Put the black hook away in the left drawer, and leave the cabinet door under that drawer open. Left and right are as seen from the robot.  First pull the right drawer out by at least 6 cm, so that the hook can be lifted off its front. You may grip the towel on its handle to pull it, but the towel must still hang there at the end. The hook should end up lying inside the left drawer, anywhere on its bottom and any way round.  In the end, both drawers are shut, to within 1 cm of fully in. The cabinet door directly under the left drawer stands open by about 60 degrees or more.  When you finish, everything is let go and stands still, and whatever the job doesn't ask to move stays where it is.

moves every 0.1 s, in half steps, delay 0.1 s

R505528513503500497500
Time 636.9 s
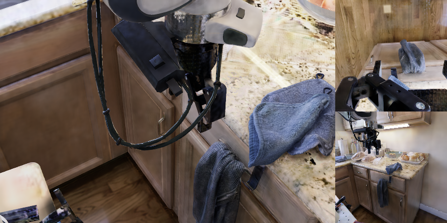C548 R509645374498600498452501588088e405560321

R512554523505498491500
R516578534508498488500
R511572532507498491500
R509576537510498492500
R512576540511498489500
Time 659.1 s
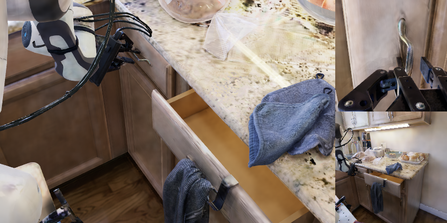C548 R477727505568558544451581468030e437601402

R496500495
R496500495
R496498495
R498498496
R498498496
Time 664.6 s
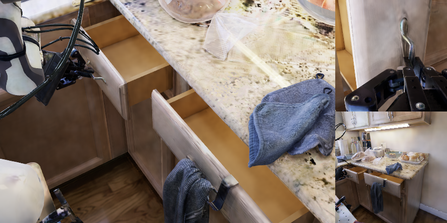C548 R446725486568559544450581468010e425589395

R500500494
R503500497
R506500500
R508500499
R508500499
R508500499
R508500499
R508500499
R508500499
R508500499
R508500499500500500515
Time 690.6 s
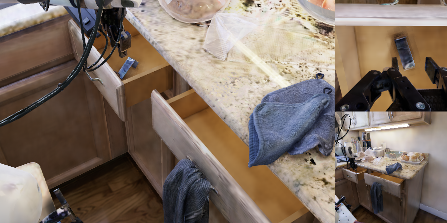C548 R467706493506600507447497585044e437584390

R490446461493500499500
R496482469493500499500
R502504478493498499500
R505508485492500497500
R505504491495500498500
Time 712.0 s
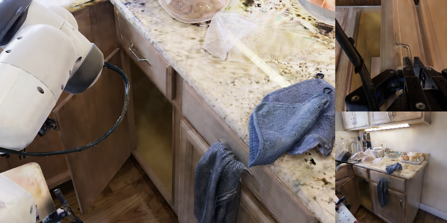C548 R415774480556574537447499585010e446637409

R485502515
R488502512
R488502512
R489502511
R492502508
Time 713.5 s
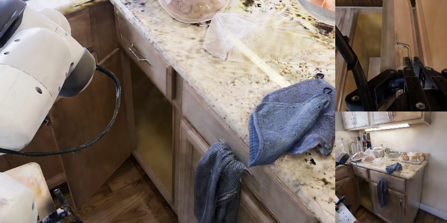C548 R411774483557575535446501584009e442640410

R507502497
R507502497
R506502498501500502514
R506502498502500499511
R506502498502500499511
hold
R496496502
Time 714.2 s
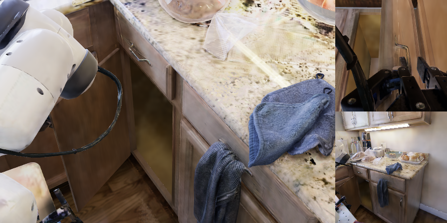C548 R413775483557575534447502585021e443640410

R495494504
R493492505
R494492507
R497492508
R496492506
R498492505
R474480489
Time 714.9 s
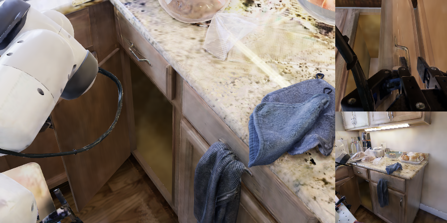C548 R412774483557575535446502584021e443640410

R453466474
R448462468
R446442453497502503540
R454428441494502507540
R467410431490504513540
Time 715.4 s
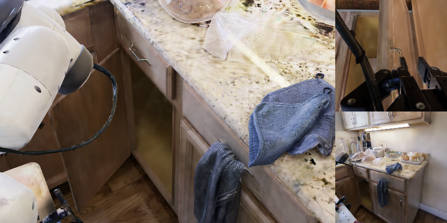C548 R401768478555576536445500583031e442636410

R480396426487504516540
R500418442490504513540
R514446460492504508539
R515476474495502504531
R510494483495502504522
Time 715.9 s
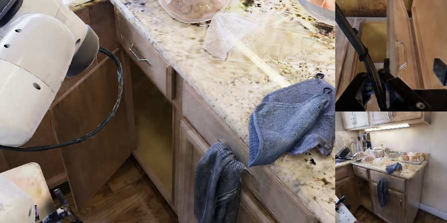C548 R398755470551580533445500583074e446625408

R504500490495504504514
R502498495497504503505
R502498499497504503500
hold
hold
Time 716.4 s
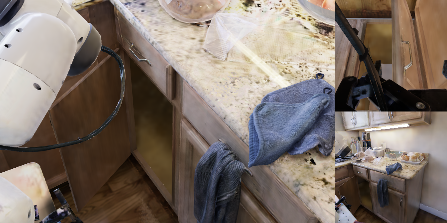C548 R399755468551580531446501584087e447624408

hold
hold
hold
hold
hold
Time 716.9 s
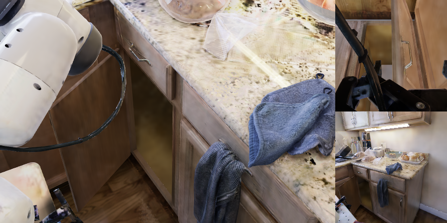C548 R399755469550581531447501585087e448624408

hold
hold
hold
hold
hold
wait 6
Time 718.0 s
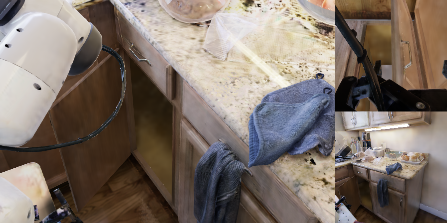C548 R399755469550581531446501584087e448624408

done
